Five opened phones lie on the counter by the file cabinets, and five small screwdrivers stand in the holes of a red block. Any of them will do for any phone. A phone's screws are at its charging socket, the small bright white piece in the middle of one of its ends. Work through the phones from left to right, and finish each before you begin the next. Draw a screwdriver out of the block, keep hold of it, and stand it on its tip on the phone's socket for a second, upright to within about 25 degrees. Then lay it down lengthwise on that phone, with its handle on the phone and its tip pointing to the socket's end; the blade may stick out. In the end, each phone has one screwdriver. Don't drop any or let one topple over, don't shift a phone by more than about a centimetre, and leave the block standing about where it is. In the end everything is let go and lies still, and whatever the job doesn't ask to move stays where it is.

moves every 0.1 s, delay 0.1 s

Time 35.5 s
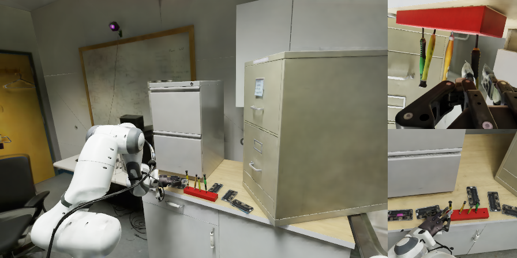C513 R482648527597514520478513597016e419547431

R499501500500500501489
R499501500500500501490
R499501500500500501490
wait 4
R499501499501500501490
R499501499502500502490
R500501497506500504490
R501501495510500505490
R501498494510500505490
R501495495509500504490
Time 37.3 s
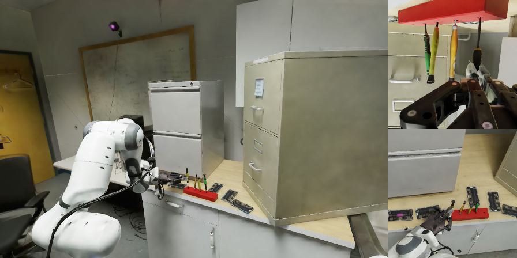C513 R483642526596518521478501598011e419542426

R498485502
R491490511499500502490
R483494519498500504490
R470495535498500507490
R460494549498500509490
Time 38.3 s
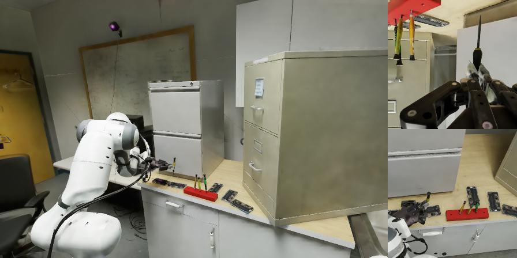C513 R457632546591536523475500597011e415543428

R489539532498503502490
R499538521499503500490
R504534514499503499490
R505525510499503498490
R505516509500503497490
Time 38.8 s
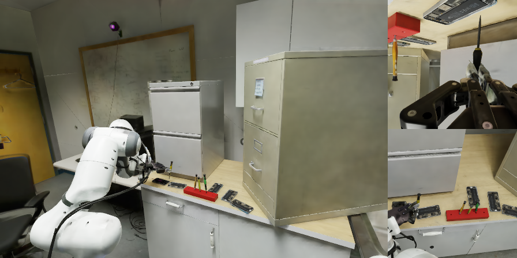C513 R453642552589540522475501597011e414551434

R505510508501503497490
R505506507501502497490
R505505506501502497490
R505505505501502497490
R505506505501502497490
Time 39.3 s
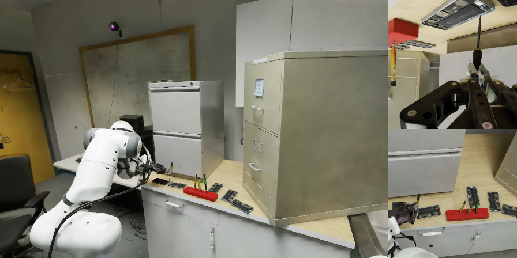C513 R453644553589540522476501597011e414553436

R505505505500502497490
R504504505501502497490
R503502504
R502500503
R501498502
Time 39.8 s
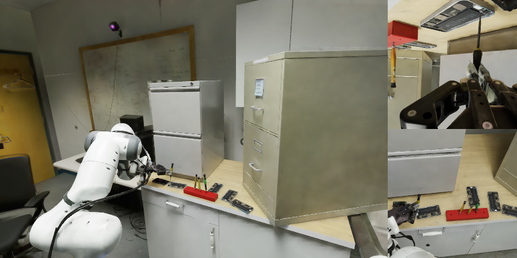C513 R454646554590538520478501598011e413556438

R501497501
R501497500
R501498499
R500498498
R500499498
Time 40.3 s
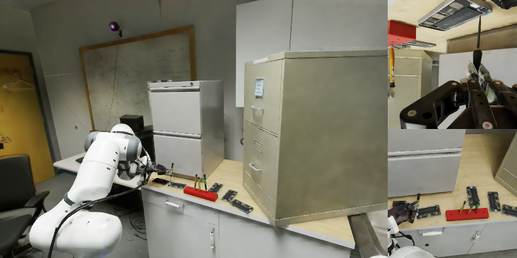C513 R454646554590538520478500598011e413557438

R500499498
R500499498
R500500497
R500500497
R500500497
R500499498
R500499498
R500498498
R500498498
R500498499
hold
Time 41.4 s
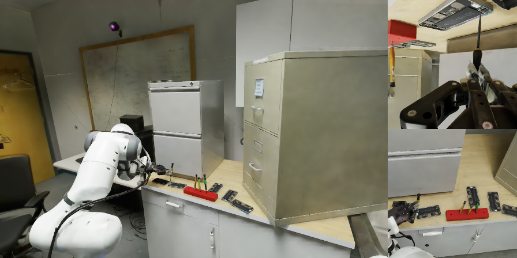C513 R454645554591537520478501598011e413556438

hold
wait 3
R500503499
R499505499499500501490
R499507498
R499509498
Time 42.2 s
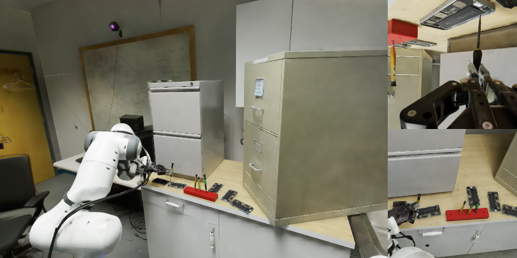C513 R454646553591537520478501598011e413556437

R499510499498500501490
R499510499
R498509500
R498508501
R499507502
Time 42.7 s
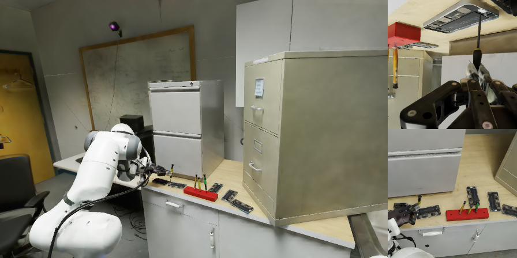C513 R454647552591538520478502598011e413556437

R499506503
R499506503
R499506503
R499506503
R499505503
R499503504
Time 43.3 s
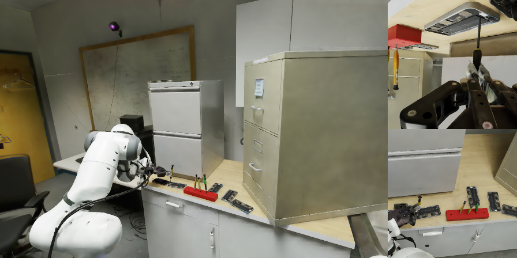C513 R454648552591538519478503598011e413556438

R499502504
R499502503
R499502502
R499502501
R499502500
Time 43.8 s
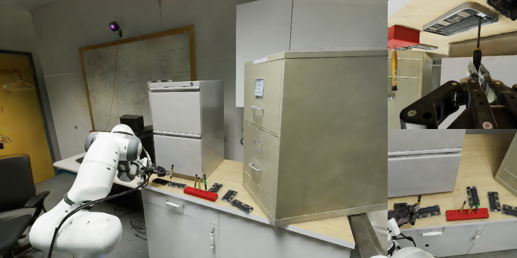C513 R454648553590538520478502598011e413557438

R499502500
R499502499
R499502499
R499502499
R499502499
R499502499
R499502499
R499502499
R499502499
R499502499
R500502499
R500502499
R500502499
R500502499
R500502499
R500502499
R500502499
R500502499
R500499499
R500496500
R501488502502500500490
R501479504503500499490
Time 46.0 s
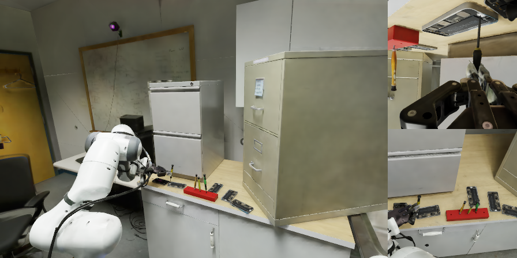C513 R453648553590539519478502598011e413557438

R502477505504500500490
R503474505504500500490
R506477502504503507490
R509481500504505513490
R512484497504509524490
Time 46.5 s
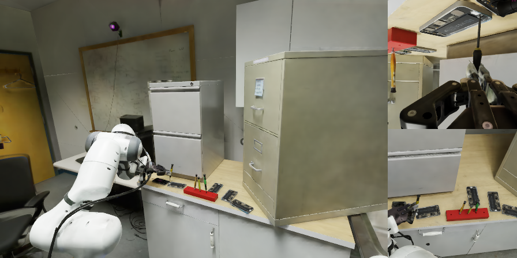C513 R453648554588543518480499598011e414557438

R515485496504512532490
R516487494504515539490
R515490494505517543490
R513495493505518545490
R510500492505518546490
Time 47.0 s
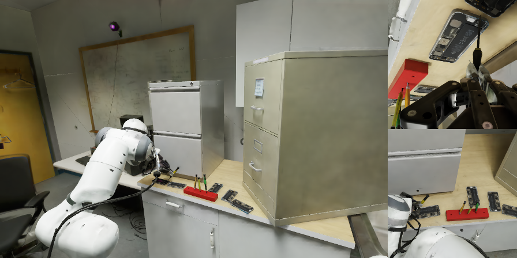C513 R456649552554584505506491599011e428554433

R506504492505518546490
R502509493504518545490
R500511495503515540490
R498512497503513535490
R496510500502509524490
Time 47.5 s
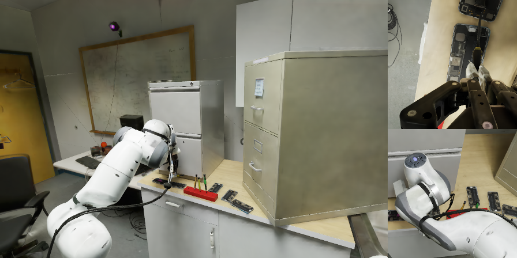C513 R458651549504600503531496595011e444556428

R495507501501506516490e512511499
R494506501500503507490
R495505500
R498508498
R500511497498500497490
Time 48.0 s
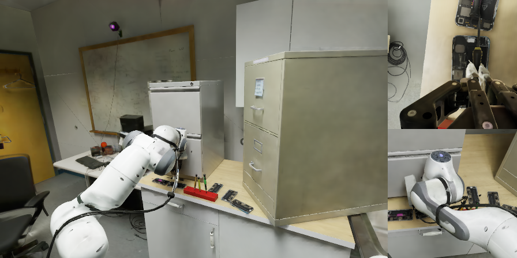C513 R457654550483598507538500593011e451561427

R501513496498500497490
R502514496498500497490
R504512495498500496490
R505510495498500496490
R505508494498500495490
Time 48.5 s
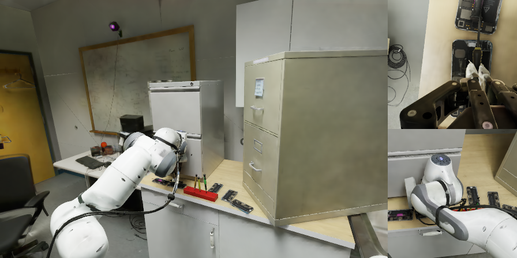C513 R456659550481598507538500592011e451564428

R506507494497500495490
R507505493497500494490
R507504493497499494490
R507502494497499494490
R507502494498499494490
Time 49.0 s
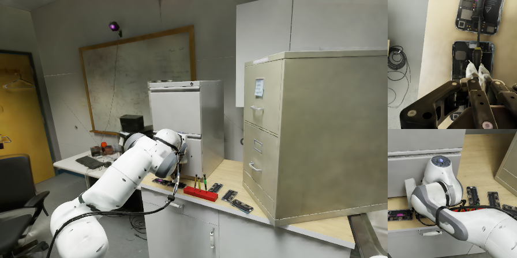C513 R455660550481598507538501592011e452564428

R507502494498500494490
R507502494498500494490
R507501493497500494490
R506500493497500495490
R505500493497500496490
R503499493498500498490
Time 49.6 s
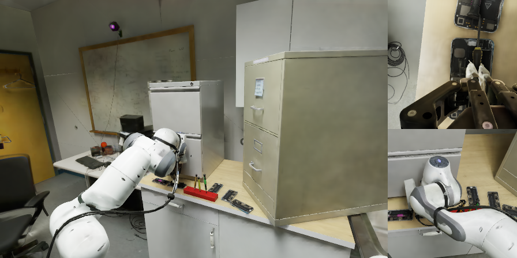C513 R456661550484598507538500593011e450564429

R502497494
R500496495
R499497496
R499499497
R499500498
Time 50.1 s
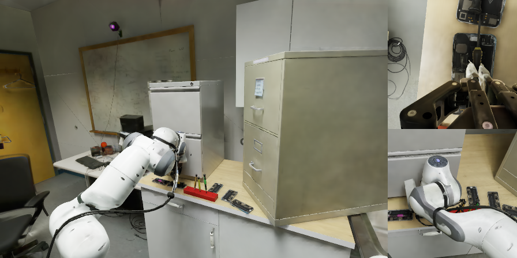C513 R457660549486599505538501593011e450563429

R499501499
hold
hold
hold
R498499501
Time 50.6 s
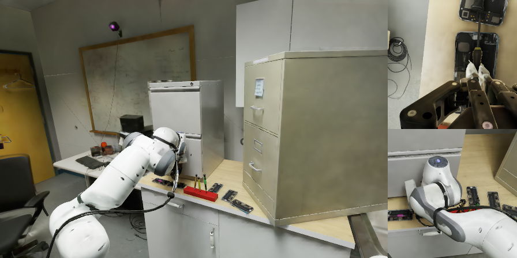C513 R458661549486599505538501592011e450563428

R498499502
R498499501
R499500501
hold
hold
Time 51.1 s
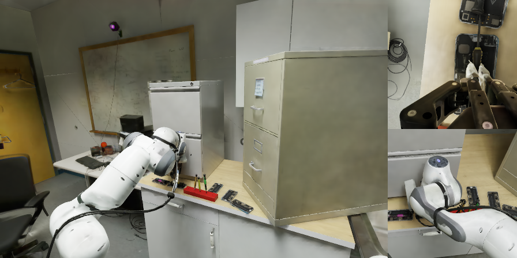C513 R457661549485599505538501593011e450563428

hold
R501500501500500499523
R501500501500500499523
R500500501500500500523
R500500501500500500514
hold
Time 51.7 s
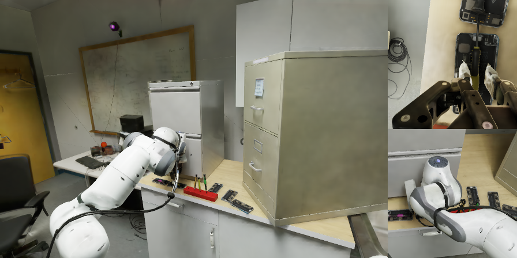C513 R457661549485599505538501593034e450563428

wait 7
R500498501
R500496501
R500486501
R500477500
R500465493500497496500
R500457484500493493500
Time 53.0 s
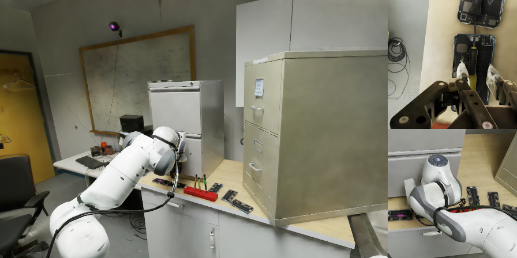C513 R457658549486599506537500593034e449561427

R502456468500481483500
R505459452499471474500
R508463437498459466500
R510465428498452461500
R513466420497449461500
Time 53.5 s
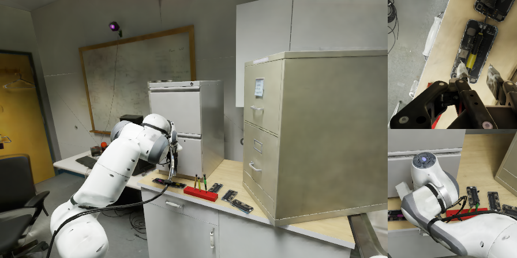C513 R458641541515599508502491600034e442544416

R515465414496448462500
R518466411496452469500
R520466411497455474500
R523468418499461482500
R523470425500467488500
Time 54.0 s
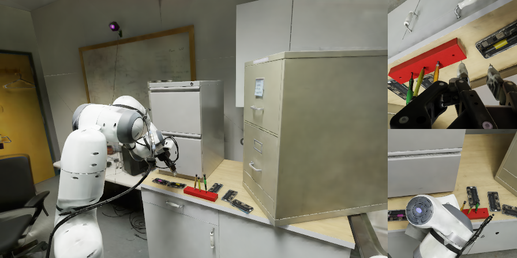C513 R462631519538589523448500585034e427524396

R522473437503473494500
R522474450505477498500
R523478462508480501500
R521483473509482503500
R520489483510482504500
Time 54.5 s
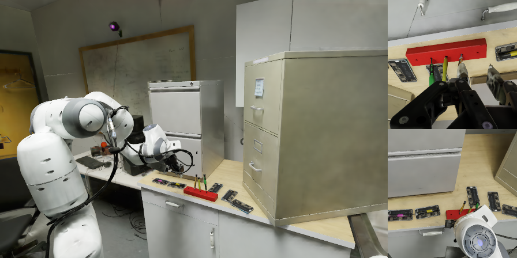C513 R473624497529587540423496564034e410517379

R519494489510482505500
R521498495510481505500
R523500499511480504500
R525503504510479502500
R519503510508482500500
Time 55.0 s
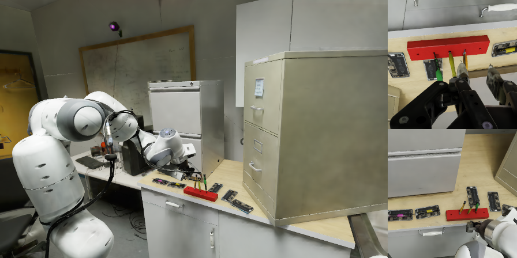C513 R482624490514583554413483547034e413517374

R523504516508480499500
R529507521509475497500
R537510522511470496500
R550513523512462491500
R559517525513456487500
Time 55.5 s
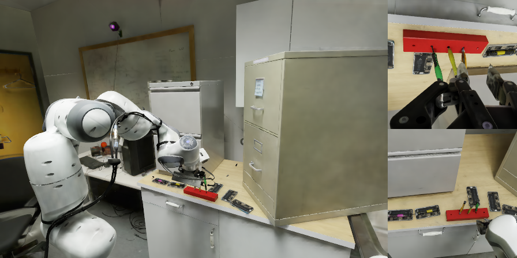C513 R491627489497576564403481518034e421519380

R560522530513454484500
R559528535512455483500
R546531541509465486500
R533533545507474489500
R520526540505484493500
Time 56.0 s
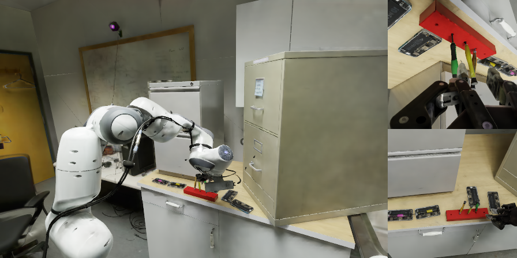C513 R507635493478571566404496473034e435525393

R511516533504490495500
R507506524504494497500
R505499518504496498500
R504496514504496499500
R503496513504497499500
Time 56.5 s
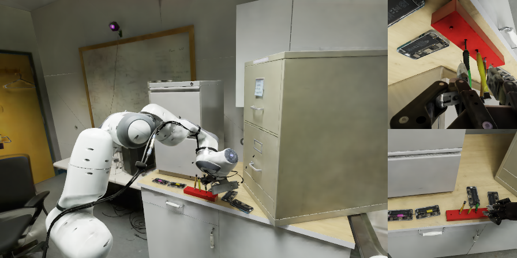C513 R510641499475572565407500464034e441531401

R503498512504497499500
R503499511504497499500
R502500510503497500500
R502501507
R502501504
